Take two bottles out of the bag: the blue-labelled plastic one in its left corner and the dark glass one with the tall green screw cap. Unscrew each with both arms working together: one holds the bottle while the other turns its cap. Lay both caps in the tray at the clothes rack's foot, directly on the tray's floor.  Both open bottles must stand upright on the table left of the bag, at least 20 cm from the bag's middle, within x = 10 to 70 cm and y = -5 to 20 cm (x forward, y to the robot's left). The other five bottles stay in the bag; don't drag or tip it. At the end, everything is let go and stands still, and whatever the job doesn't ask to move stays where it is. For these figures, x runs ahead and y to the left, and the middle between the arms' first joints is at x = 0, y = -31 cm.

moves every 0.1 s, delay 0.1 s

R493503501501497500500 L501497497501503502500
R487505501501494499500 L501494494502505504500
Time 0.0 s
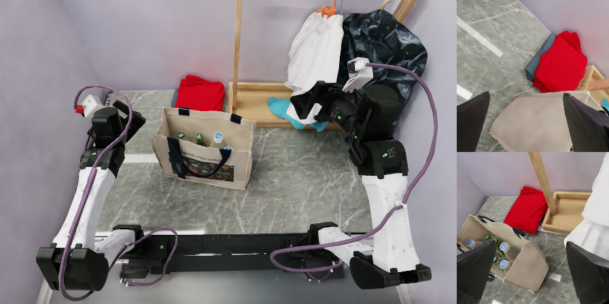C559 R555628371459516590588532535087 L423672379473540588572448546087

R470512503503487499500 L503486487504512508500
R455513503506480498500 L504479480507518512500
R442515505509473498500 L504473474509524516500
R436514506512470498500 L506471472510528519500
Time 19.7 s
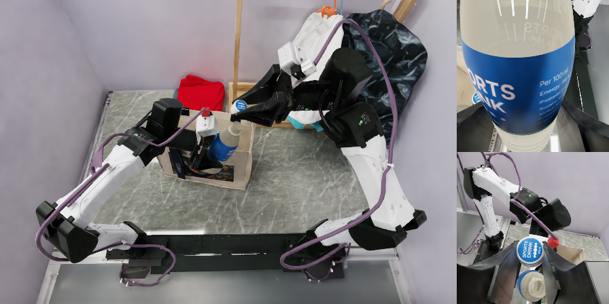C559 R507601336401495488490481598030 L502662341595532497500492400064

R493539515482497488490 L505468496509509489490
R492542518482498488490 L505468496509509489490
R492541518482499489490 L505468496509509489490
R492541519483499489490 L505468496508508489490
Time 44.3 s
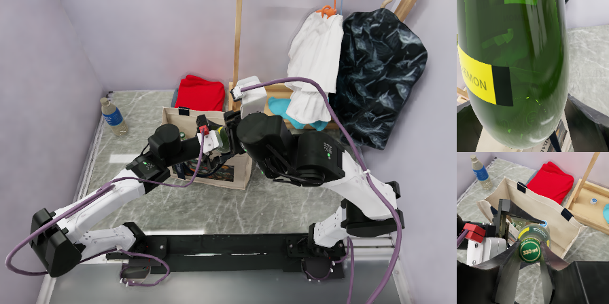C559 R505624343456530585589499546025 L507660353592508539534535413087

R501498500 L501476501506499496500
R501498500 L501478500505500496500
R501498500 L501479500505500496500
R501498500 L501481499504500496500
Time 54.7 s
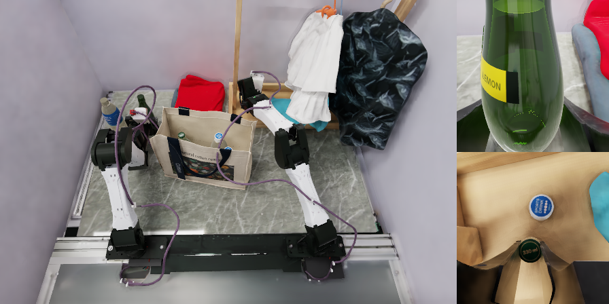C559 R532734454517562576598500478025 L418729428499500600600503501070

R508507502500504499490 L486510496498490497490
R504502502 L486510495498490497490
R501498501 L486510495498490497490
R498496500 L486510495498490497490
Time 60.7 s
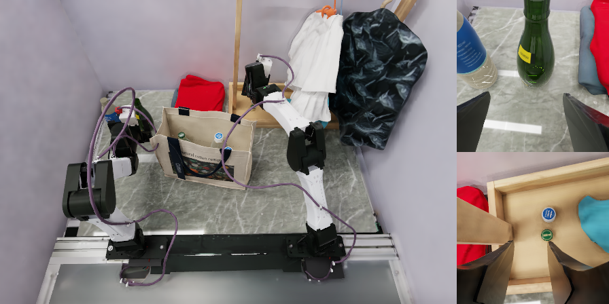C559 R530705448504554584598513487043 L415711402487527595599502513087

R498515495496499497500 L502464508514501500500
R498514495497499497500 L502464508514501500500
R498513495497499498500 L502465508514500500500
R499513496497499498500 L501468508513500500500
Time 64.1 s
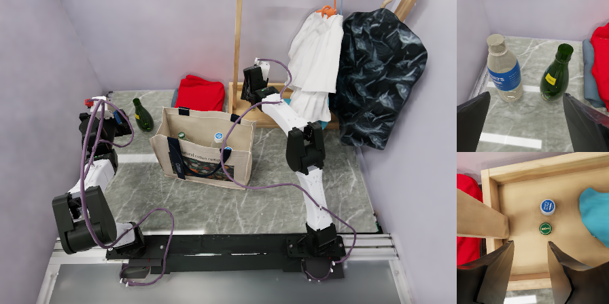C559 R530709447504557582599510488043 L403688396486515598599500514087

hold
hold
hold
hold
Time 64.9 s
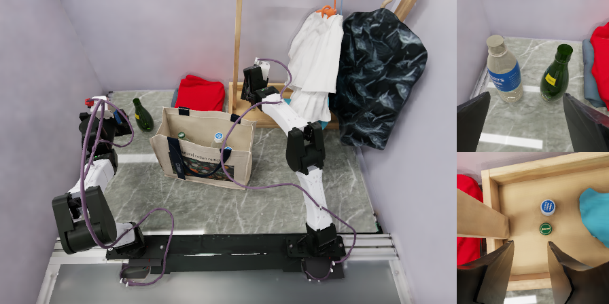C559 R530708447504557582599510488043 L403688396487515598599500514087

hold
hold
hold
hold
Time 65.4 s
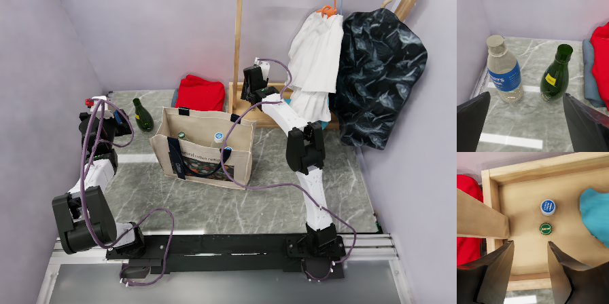C559 R530708447504557582599510488043 L403688396487515598599500514087

done
